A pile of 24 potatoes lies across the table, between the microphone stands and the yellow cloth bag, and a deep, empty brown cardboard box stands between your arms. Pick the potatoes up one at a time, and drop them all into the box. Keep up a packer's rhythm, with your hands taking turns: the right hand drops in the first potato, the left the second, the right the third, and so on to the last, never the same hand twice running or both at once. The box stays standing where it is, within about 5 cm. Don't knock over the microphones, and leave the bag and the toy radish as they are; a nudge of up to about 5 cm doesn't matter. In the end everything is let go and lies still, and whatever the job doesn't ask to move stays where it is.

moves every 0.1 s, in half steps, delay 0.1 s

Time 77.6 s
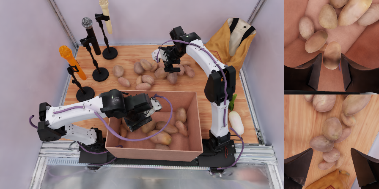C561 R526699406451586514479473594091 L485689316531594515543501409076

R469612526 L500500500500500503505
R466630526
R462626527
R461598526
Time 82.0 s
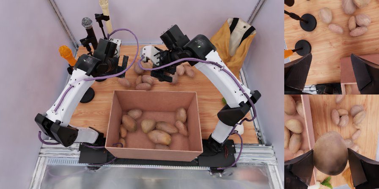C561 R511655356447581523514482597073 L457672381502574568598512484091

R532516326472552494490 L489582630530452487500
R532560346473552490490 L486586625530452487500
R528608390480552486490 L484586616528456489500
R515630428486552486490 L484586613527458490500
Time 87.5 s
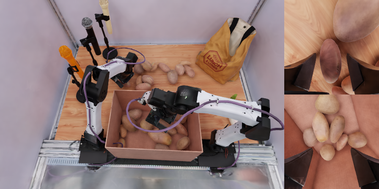C561 R516688320471594517548498588091 L458733401462587530561500580071

L499500496
hold
hold
hold
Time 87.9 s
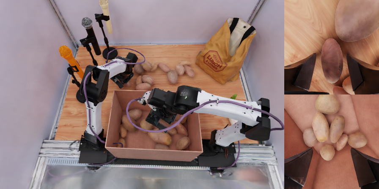C561 R516688320471594517548498588091 L458734400461588529561501580071

hold
R500492500501502501500 L500498500500500500460
R500486500 L501498501500500500460
R503454503503508506500 L500500500500500500460
R504424507506514511500 L500498500500500500460
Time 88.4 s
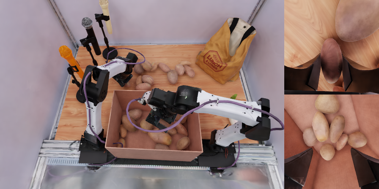C561 R516687320471594517548498588091 L458734400461588528560501580043

R513398518507520516500 L501492501501500499460
R526390528509526514500 L501484501501500499460
R543398548510532510500 L507448499
R555406566510538507500 L514412494
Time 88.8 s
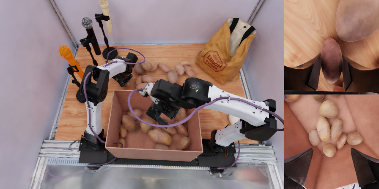C561 R516670323462590523554501584091 L458734400461588528560501580043

R561430586510542504500 L531358486506510497490
R560446596510542501500 L547312487517518494490
R556464606511540500500 L565280477527538490490
R549470610513538499500 L575266467531554489490
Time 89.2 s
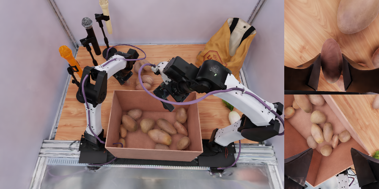C561 R524659337465587534572502570091 L462717397463588530564501577043

R544482614513538499500 L575274456530570490490
R540488619513538499500 L575286450524580493490
R535502621511538497500 L577298442520590497490
R527510626513540499500 L579304435518596501490
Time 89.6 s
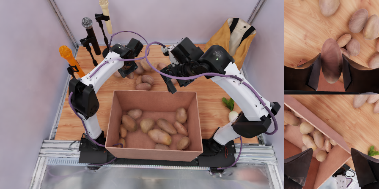C561 R531659354475587542585499553091 L473688390480585550586490551043

R516526623511540500500 L575310416516602504490
R511538623511540500500 L567316398513606507490
R503550616510542501500 L545350361509610508490
R499564612508544500500 L523386332504610510490
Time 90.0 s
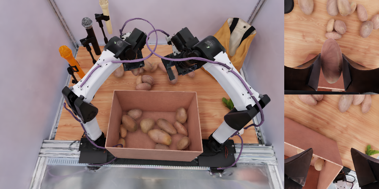C561 R534664368484587546592496539091 L485666380502582557599490511043

R496580606506544500500 L506440303499610513490
R495586605504544499500 L503466295496610513490
R495588602501544499500 L508514305492604514490
R496588600501542496500 L516546319489600514490
